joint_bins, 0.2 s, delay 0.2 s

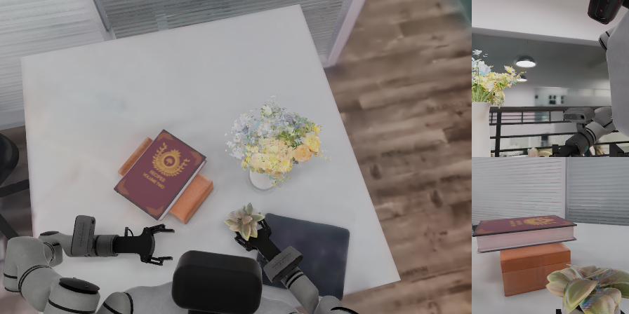R joints -34 111 -121 -95 -69 -34 65, 261 -62 62, 67 66 -34, 70 -72 -1, 62. L joints -15 -88 167 36 169 -107 -203, 169 136 175, 10 -98 17, -99 -10 0, 64. Camera 32 -36 1234, 35 2 -94, 11 -99 2

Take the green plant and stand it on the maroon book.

128 128 128 128 128 129 128 81 128 128 128 128 128 128 128 253
